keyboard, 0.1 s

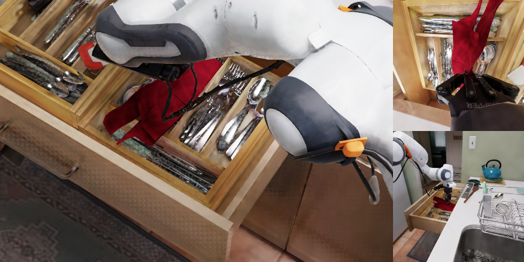R -51 1142 802, 19 98 -7, -85 20 50, 10. Camera 1027, 0 86 52, 100 0 0

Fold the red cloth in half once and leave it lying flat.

> x9
